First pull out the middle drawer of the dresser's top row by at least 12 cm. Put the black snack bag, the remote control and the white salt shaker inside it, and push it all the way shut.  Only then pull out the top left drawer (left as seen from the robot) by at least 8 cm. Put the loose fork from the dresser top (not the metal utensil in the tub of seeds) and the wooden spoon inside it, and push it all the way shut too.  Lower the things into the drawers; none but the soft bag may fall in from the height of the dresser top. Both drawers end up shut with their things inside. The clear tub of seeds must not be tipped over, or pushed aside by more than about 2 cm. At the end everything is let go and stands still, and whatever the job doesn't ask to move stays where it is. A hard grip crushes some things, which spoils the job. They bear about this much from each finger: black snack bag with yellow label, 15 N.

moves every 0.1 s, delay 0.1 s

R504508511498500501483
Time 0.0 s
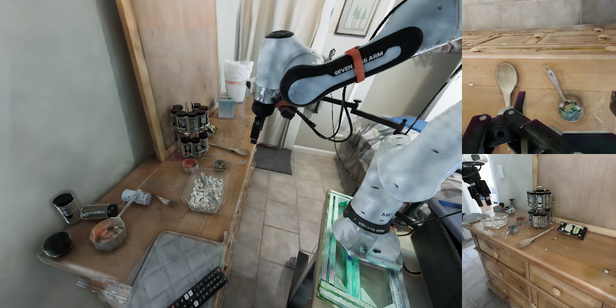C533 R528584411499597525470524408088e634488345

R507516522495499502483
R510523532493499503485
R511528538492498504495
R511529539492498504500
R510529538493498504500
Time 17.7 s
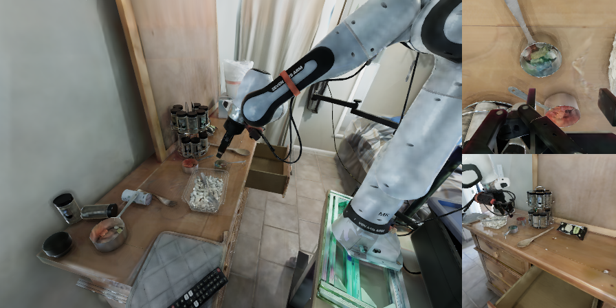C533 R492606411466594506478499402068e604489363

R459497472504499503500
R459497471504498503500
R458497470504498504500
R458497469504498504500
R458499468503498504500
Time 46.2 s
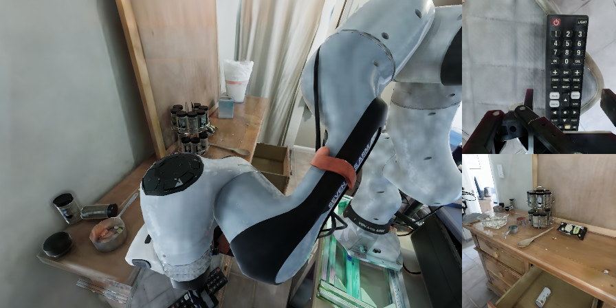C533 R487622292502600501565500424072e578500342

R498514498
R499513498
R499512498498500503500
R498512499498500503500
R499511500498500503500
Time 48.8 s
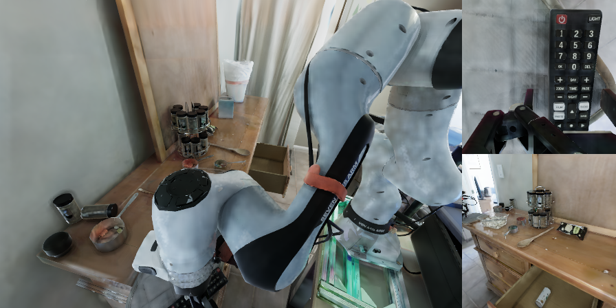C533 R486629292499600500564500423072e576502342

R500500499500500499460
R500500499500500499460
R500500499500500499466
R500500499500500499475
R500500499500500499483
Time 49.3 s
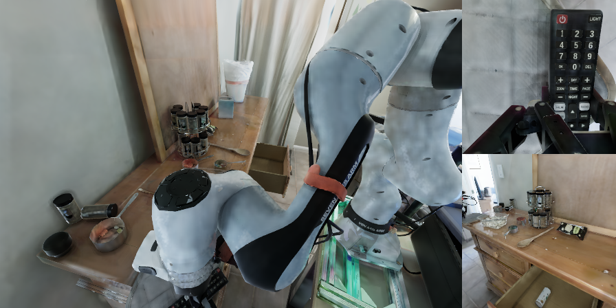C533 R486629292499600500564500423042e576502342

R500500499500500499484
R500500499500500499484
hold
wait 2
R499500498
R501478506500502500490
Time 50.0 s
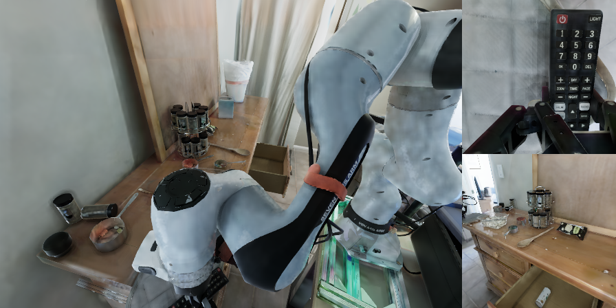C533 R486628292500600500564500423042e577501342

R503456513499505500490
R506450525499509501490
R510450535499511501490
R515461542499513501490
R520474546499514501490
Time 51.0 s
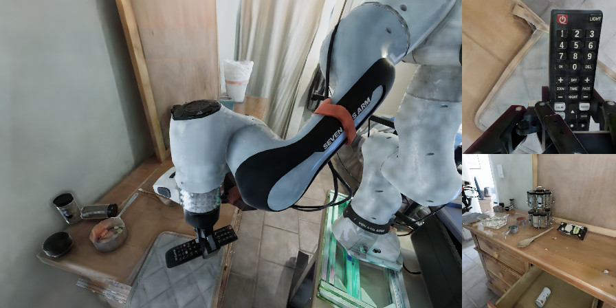C533 R490610318501600500541499409042e593492349

R522485549500517502490
R523485548500517502490
R523486548500517502490
R523487547501516502490
R522488547501516502490
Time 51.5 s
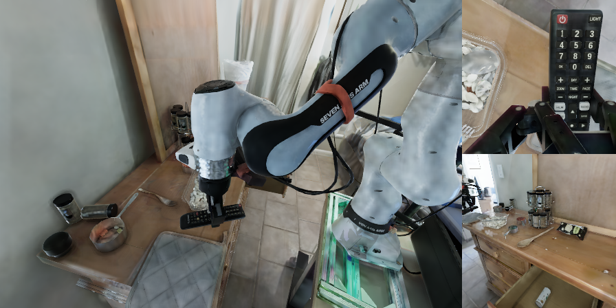C533 R495606336501600501523501403042e602489351

R522489546501516502490
R522490547501517503490
R522492547501517503490
R521493547501517503490
R521494548501516503490
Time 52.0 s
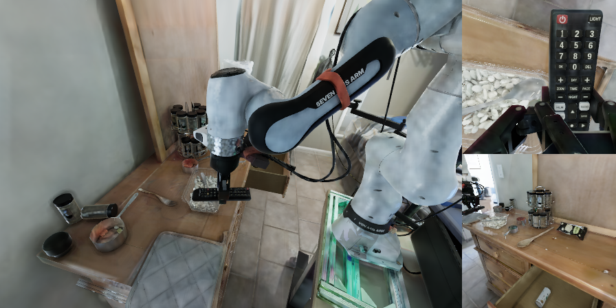C533 R500603353501600502503502400042e609488353

R520495548502516503490
R520496548502516503490
R520497548503516503490
R520498548503516503490
R519499548503516503490
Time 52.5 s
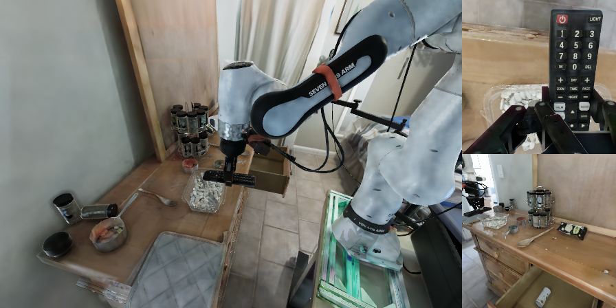C533 R505603371501600503483504402042e613487354

R519500548503516504490
R518501548503515504490
R518502548504515504490
R516502547504515505490
R516503547504516505490
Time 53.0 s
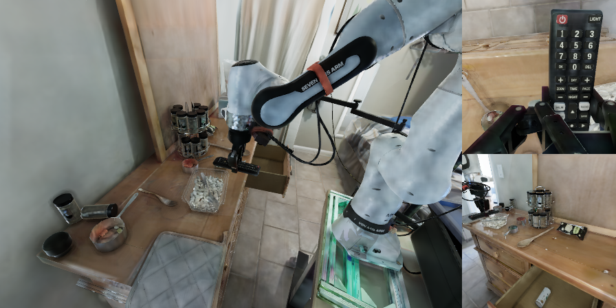C533 R512603389502600505464506407042e615487356

R515503546504516505490
R515504547504515505490
R514505547504515505490
R513507547504515504490
R512509547504515504490
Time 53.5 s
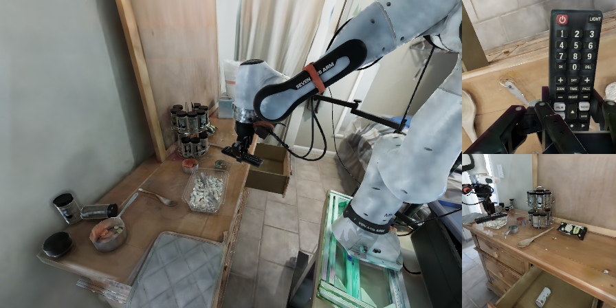C533 R518604407502600508446508416042e615487358

R510511547504515504490
R508512548504515504490
R508512549504514504490
R507512550504514504490
R506511551505514504490
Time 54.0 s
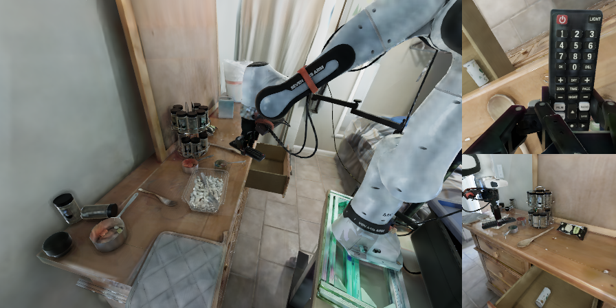C533 R523607422502599510432509427042e614487361

R506512551505515503490
R507512550504515503490
R509513550504515503490
R512514549504515504490
R515515548505515504490
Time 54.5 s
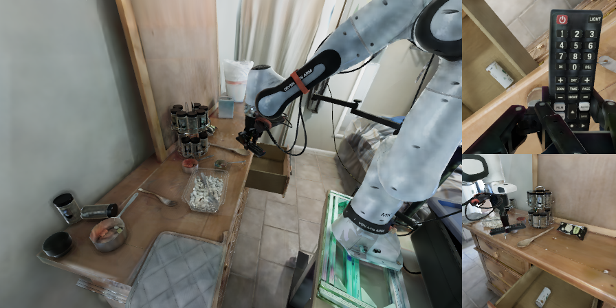C533 R529612440502599512418509443042e609489366

R518516546505515504490
R521516543504515503490
R524516541504515503490
R526516539504515503490
R528517537504515503490
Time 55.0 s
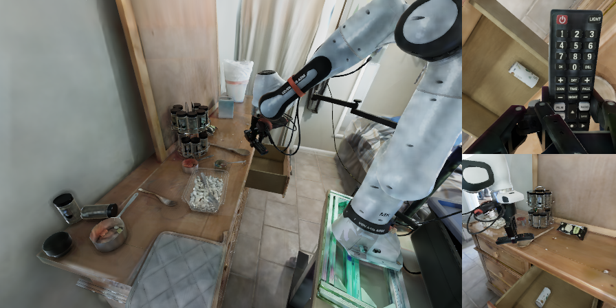C533 R539617454503599514409509460042e606490372

R529518535504515503490
R530520533504515503490
R531522531504515503490
R531524529504514503490
R531526528504514503490
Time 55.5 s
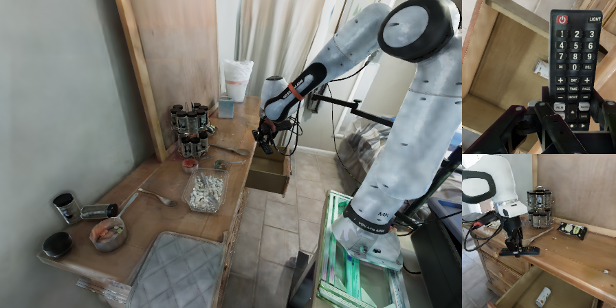C533 R551623464505599515403508477042e605492377

R530529526503513503490
R529532525503513503490
R525535524502513503490
R522537524502513503490
R519539526502512503490
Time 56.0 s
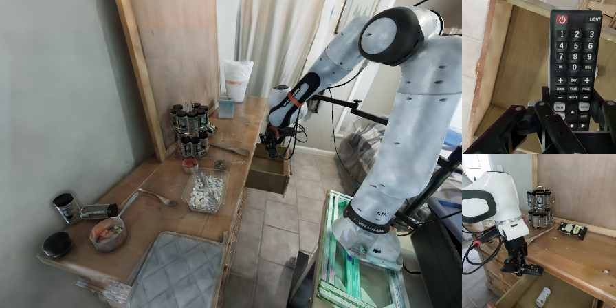C533 R564636473507599514400507495042e600496385

R516540528502511503490
R514541530501511503490
R511542530501510503490
R509543530500508503490
R508544531500507503490
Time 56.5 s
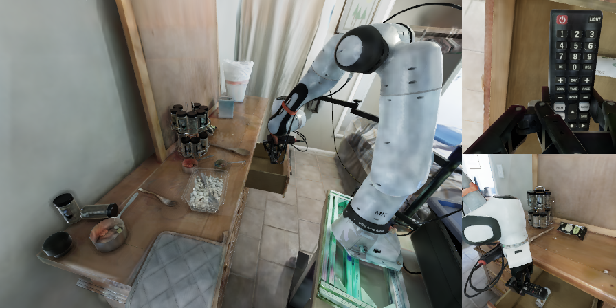C533 R571651480507599511401506510042e595504396

R507544532499507503490
R507544533498506504490
R506545533498506504490
R506545533498505504490
R505546531497505504490
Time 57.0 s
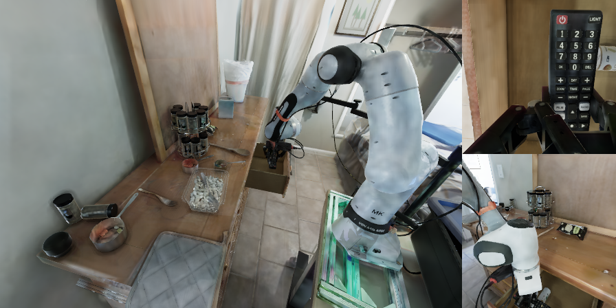C533 R575667488505600505402504519042e593516410

R503547528497504504490
R502545524497503503490
R501541520498502503490
R500534517
R499522513
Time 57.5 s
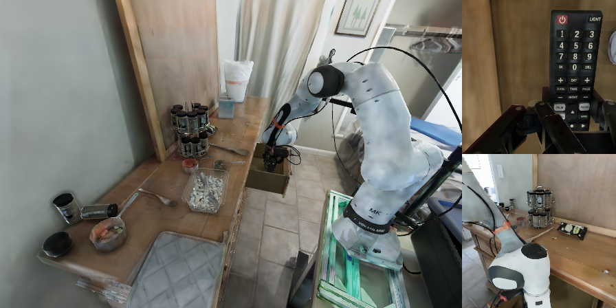C533 R576683494502600500403502525042e594529420

R499517511500500501490
R499514510
R500512508
R501512507
R501511507
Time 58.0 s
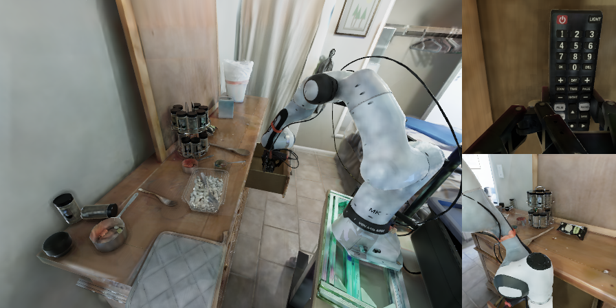C533 R576689495502600499403502525042e593536423

R501510507
R501509507
R501509507
R502506507
R502503507
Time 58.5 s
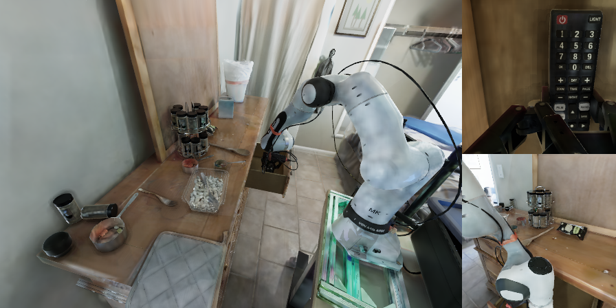C533 R576692495502600498403502525042e593538424

R501501507
R501499507
R501499507
R501499506
R502500504
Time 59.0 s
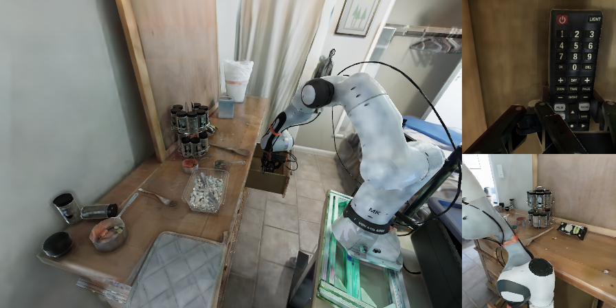C533 R576693496501600499403501525042e593539425

R501501503
R501501501
hold
hold
hold
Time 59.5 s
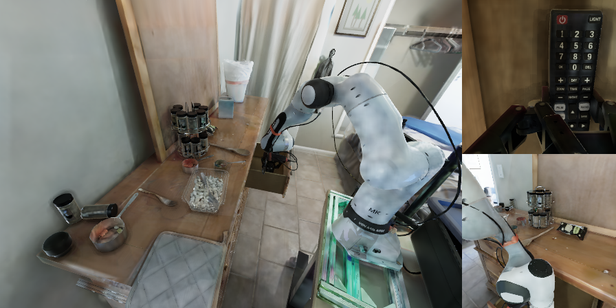C533 R576693497501600500403501525042e593540425

hold
hold
R501499499500500500539
R501499499500500500539
R501499499500500500538
R501499499499500500529
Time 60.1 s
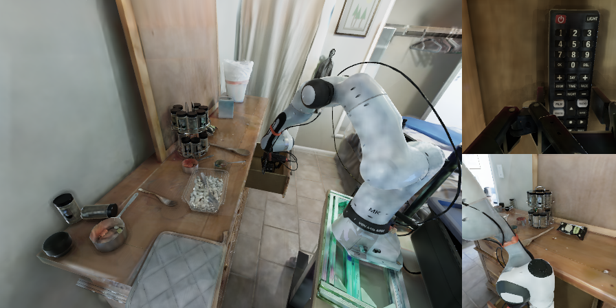C533 R576693497501600500403500525060e593540425

R501499499499500500520
R501499499499500500511
hold
hold
hold
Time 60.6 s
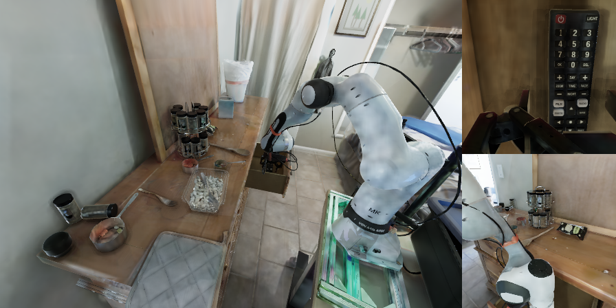C533 R576693498501600500403500525081e593539425

hold
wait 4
R499475499
R498451500
R497430499499500502500
R497417495499500503500
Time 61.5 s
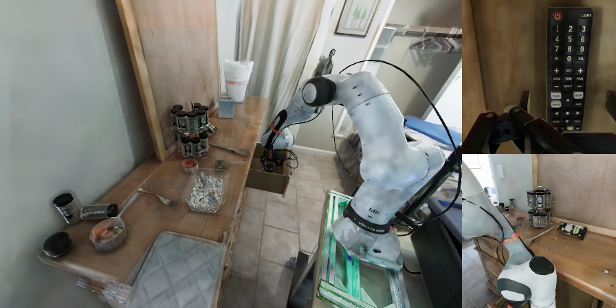C533 R575685499500600500403500525081e595534422

R497413491498499504500
R497415487497499504500
R496418486497499506500
R493420486497499507500
R487423487498498509500
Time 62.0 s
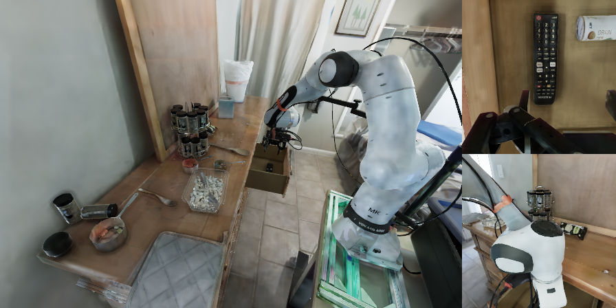C533 R572653500494600497403495524081e600516412

R481425489499498509500
R470434491499498509500
R462443493500497509500
R458459496500497507500
R457471501500498505500
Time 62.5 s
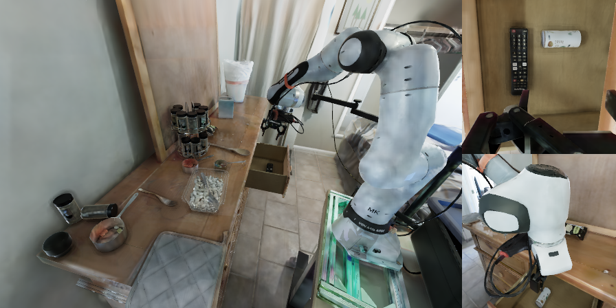C533 R561628498482598495404483520081e605505403

R457481505500498504500
R456486508500499503500
R454489510500500502500
R452492512500500502500
R450495514
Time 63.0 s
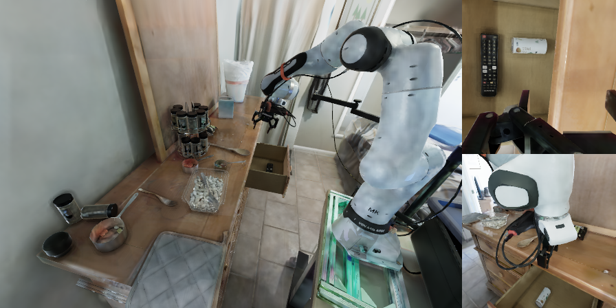C533 R546619498477597495404478515081e603504401

R450497515500501502500
R449499516
R449499516501502502500
R449500516501501502500
R449500516
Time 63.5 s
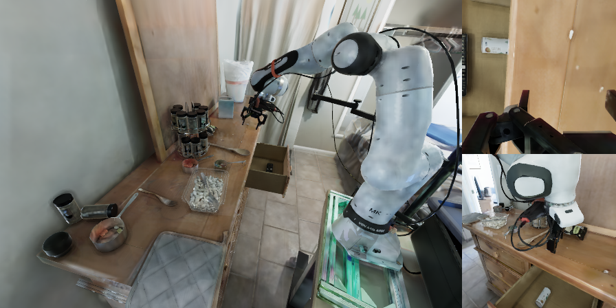C533 R529615500474597496404475512081e597508404

R449499516501501502500
R448499517
R448499516501502502500
R448500516501502503500
R448500516502501503500
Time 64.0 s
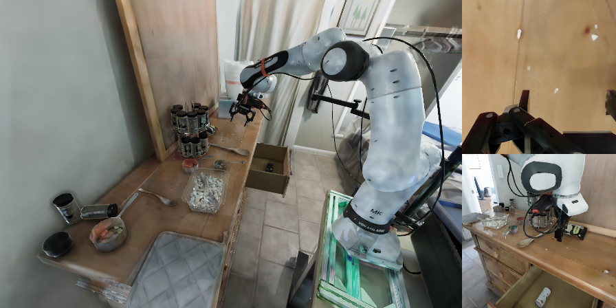C533 R511612502471595496405471509081e591514407

R449500516502501503500
R448500515502502503500
R448500515502502503500
R450501515502502503500
R455502514502502503500
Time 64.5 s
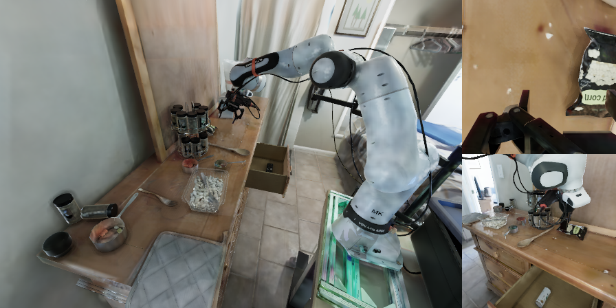C533 R494609504466594498406466506081e586521409

R461503514502502502500
R473505513502503501500
R477505512502503501500
R480506511501503500500
R481505510501503500500
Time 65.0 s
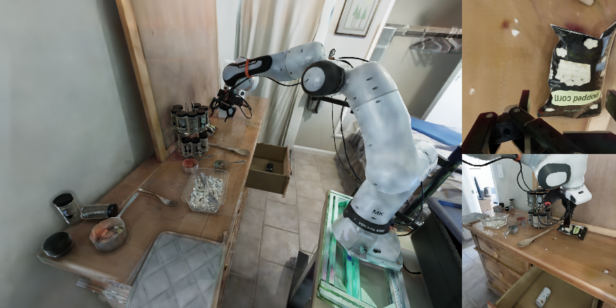C533 R484608505462593499407463504081e581527411

R482505510501504500500
R483506509502504500500
R484506509502503500500
R485506508502503500500
R485506509502503500500
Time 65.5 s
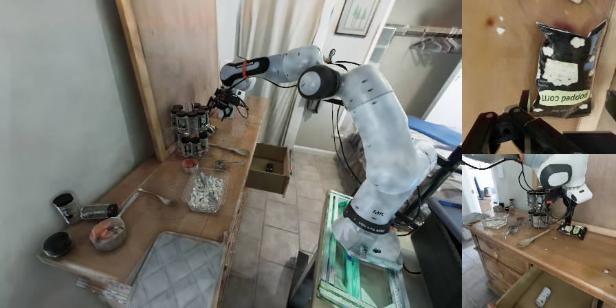C533 R480607506461592500408461503081e580530412

R488507509501504499500
R491507508501504499500
R494507508501504499500
R496507507501504499500
R496507507501504499500
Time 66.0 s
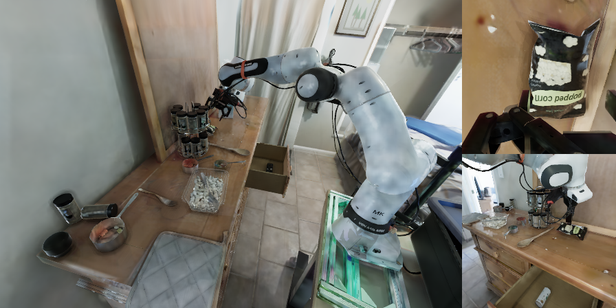C533 R478607506460592500408460503081e578532412

R496507507501504499500
R496506506501503499500
R496505505
R497502504
R498500503
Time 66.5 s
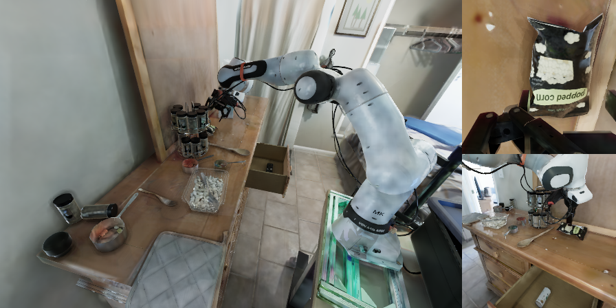C533 R477609508462592502408461506081e578534413

R499499501
hold
hold
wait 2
R495512500500500500508
R489524500500499501508
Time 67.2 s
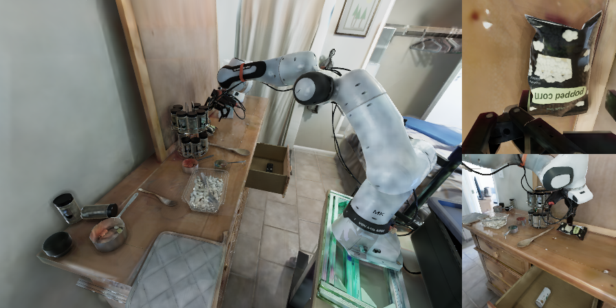C533 R477609508461592502408461506082e577536414

R484535501500499501506
R480542503
R480542504
R480538506
R486529506
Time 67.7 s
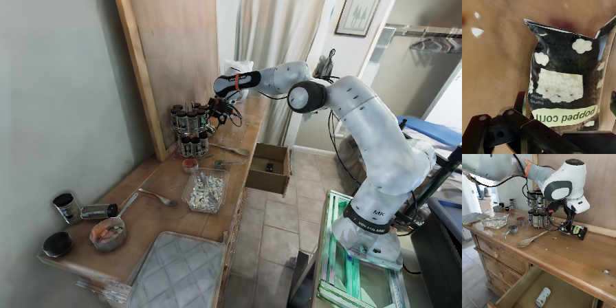C533 R472623507462592500408462505088e574544415

R491521507501500499500
R502512506501501497500
R512506504501501494500
R525502501500500495500
R535499499500500496500
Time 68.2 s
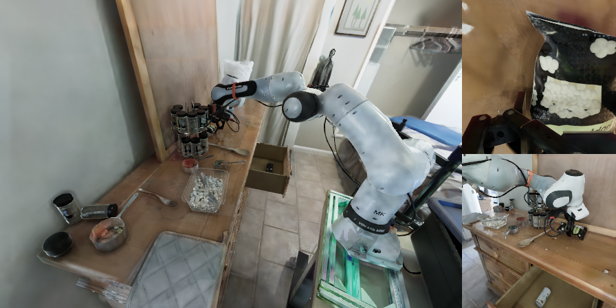C533 R471629509463593502407463505088e573549416

R545498496499500496500
R552497494499499497500
R556496491499498498500
R557495488499498498500
R555496484498498499500
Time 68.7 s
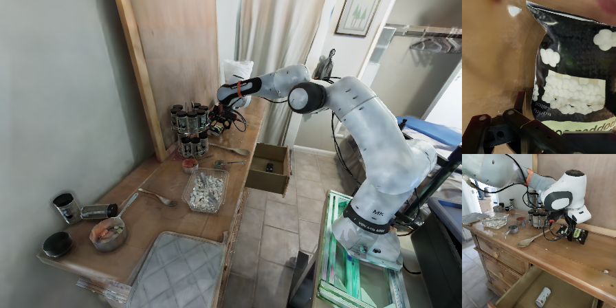C533 R484630512466594504406466507088e577541416

R550495481498498500500
R539496481498498500500
R533496481498498501500
R528496482498498501500
R526496483498498501500
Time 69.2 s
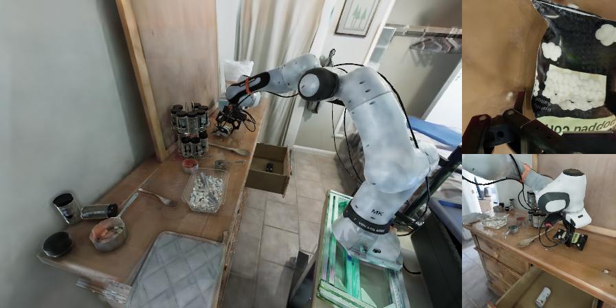C533 R496630510468595503406467507088e583531415

R521496485499498502500
R515496487499498498500
R509498488498497493500
R505499490498496487500
R504501493498495482500
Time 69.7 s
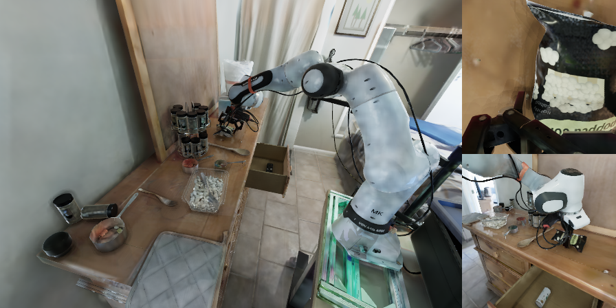C533 R500630508472596502404471505088e583530414

R501500498499496482500
R501505503499496481500
R503510506499496479500
R505511508499497482500
R503509508500499488500
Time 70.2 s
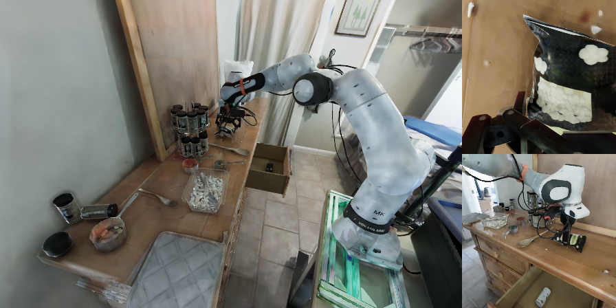C533 R500630506494600500400494499088e577536413

R503507507500500493500
R504503506499500496500
R506500504499500497500
R506498502
R504499501
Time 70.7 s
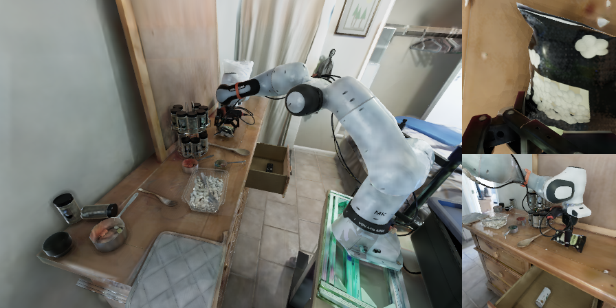C533 R500632508499600501400499499088e573543414

R502500499
R500501498
R500502498
hold
hold
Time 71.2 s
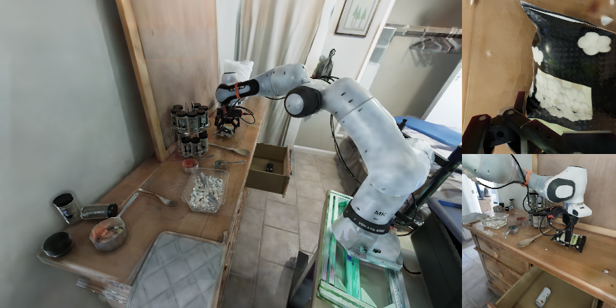C533 R500632508501600500400501499088e573544414

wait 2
R497499498500503500500
R495499497500506500500
R492499495500508500500
R492499495499508501500
R493500497499506501500
R496500499499504501500
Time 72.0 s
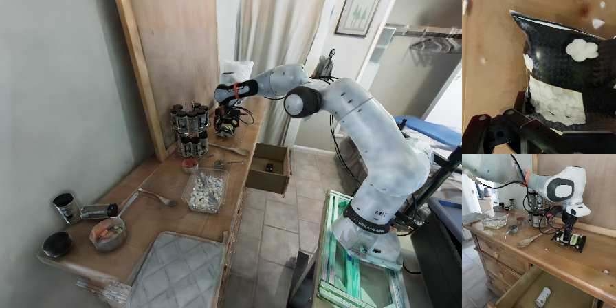C533 R499632507501600500400501504088e572544414

R498501500499503501500
R498501500
R497500500
R498500500
hold
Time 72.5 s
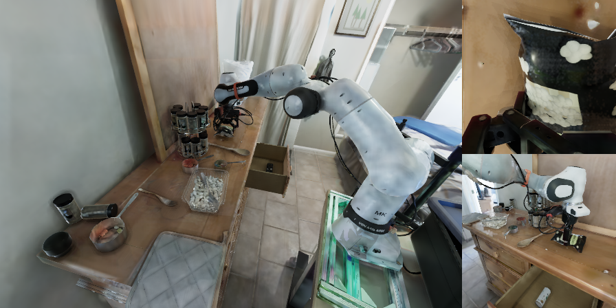C533 R498632507500600500400500507088e572545414

hold
hold
hold
hold
R500500500500500500469
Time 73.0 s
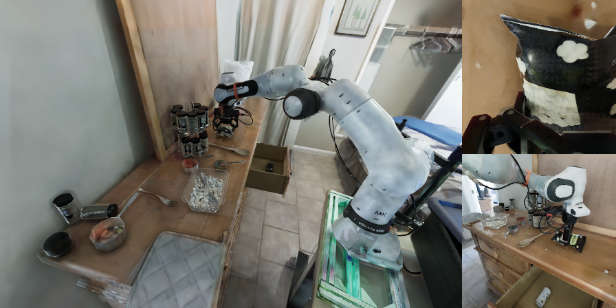C533 R498632507500600500400500507088e572545414

R500500500500500500469
R500500500500500500472
R500500500500500500482
R500500500500500500491
hold
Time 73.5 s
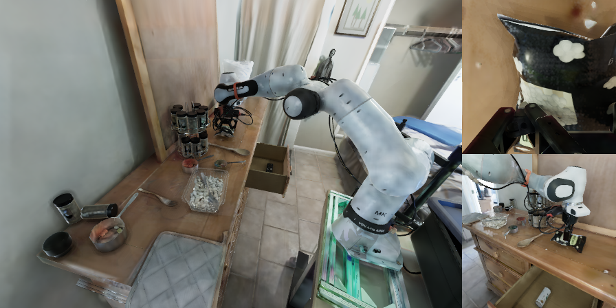C533 R498632507500600500400500507057e572544414

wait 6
R507480499
R513460499500501500500
R526456498500502500500
R538459495500503500500
R548474491499504500500
R554487487498504500500
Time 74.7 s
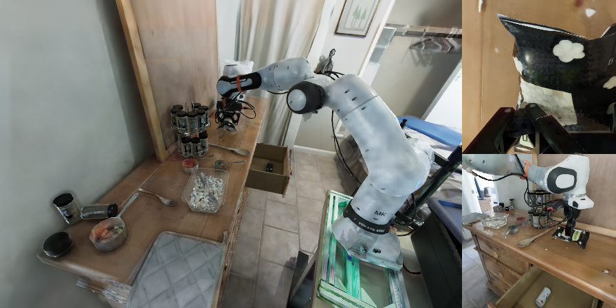C533 R505621510500600501401500511057e576537413

R554496485499503501500
R554500484499503502500
R554500482499502502500
R554499481500502502500
R553498481500501502500
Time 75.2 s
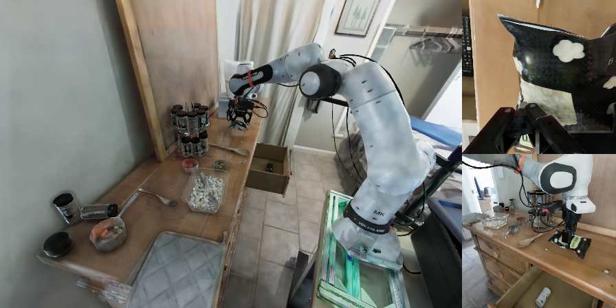C533 R523621510500600499402501518057e583524410

R552497480501501503500
R551498480501501503500
R551499479501501503500
R551501479501501503500
R550502479502502503500
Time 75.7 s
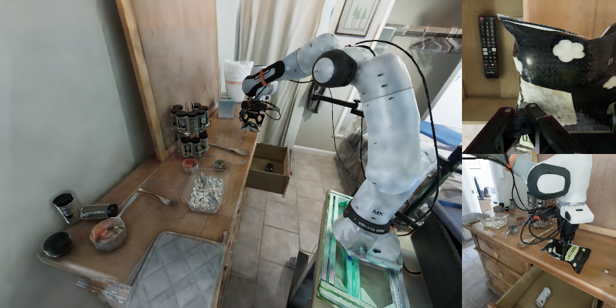C533 R540622508499600499403500524057e590515407

R549504479502502503500
R549506479502501503500
R547509479503501503500
R546511480503501503500
R544516480503500503500
